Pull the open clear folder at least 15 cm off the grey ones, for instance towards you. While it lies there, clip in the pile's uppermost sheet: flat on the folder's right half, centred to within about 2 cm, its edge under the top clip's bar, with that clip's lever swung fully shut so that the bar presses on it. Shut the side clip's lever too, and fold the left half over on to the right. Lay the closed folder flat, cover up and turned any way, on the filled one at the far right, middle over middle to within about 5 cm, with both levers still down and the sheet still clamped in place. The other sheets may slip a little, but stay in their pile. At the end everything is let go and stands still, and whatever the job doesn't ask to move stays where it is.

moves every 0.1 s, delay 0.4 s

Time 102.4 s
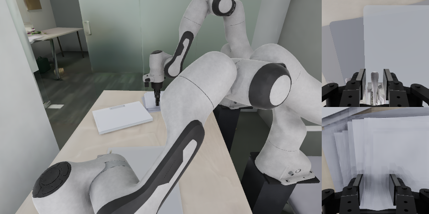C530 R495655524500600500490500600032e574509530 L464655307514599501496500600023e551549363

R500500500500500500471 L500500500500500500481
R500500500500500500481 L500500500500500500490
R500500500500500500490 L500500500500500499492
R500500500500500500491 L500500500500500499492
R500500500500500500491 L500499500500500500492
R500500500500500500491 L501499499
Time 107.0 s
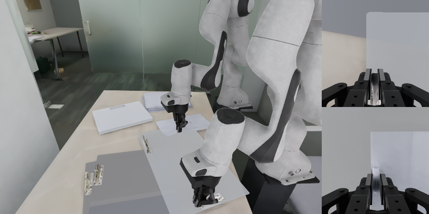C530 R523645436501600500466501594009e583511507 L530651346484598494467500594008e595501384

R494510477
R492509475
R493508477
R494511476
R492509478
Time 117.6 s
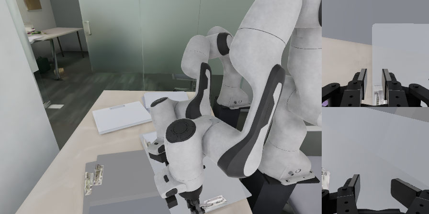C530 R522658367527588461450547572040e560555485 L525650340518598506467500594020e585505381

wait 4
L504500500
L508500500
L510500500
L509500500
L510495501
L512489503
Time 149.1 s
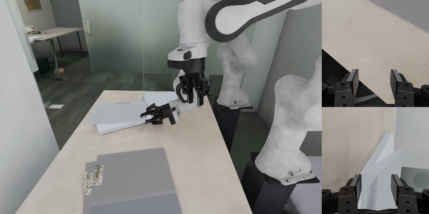C530 R477649468407536492464407497037e572520503 L531587403511598486441517579040e641498393

R529477504501503495500
R523461504501505495500
R512446503500506495500
R511448504500507495500
R506472504501504497500
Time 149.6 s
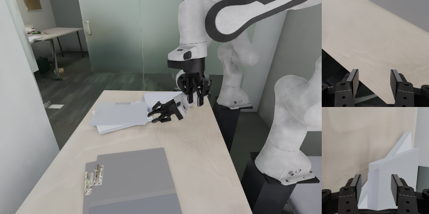C530 R488647469414551494449414496037e578513509 L531587403511598486441517579040e641498393

R502493503
R500507503
hold
R498496499
hold
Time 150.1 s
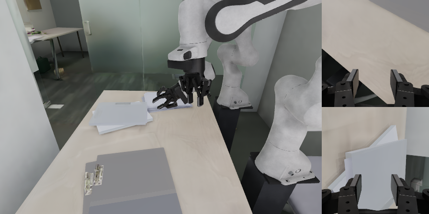C530 R494627469418557500443418500037e593502521 L531587403511598486441517579040e641498393

R501501502
hold
hold
hold
hold
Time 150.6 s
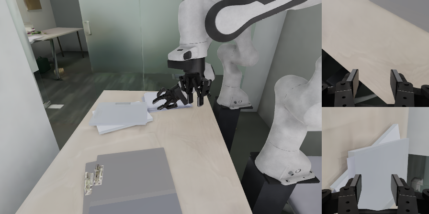C530 R494628470418557501443418500037e592502520 L531587403511598486441517579040e641498393

hold
hold
hold
hold
hold
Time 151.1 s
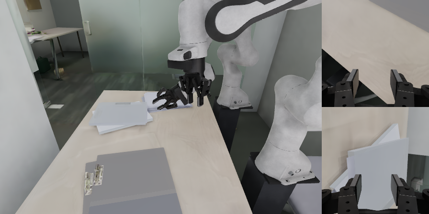C530 R494628470418557501443418500037e592502520 L531587403511598486441517579040e641498393

hold
hold
hold
hold
hold
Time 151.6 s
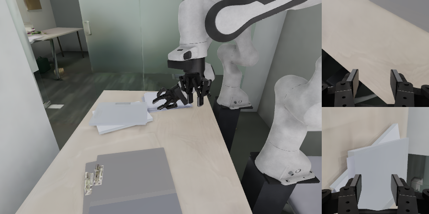C530 R494628470418557501443418500037e592502520 L531587403511598486441517579040e641498393

hold
hold
hold
hold
hold
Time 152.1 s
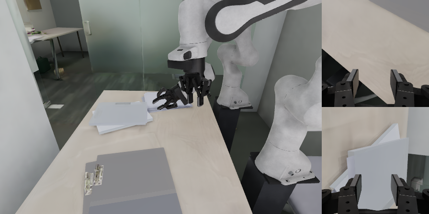C530 R494628470418557501443418500037e592502520 L531587403511598486441517579040e641498393

done
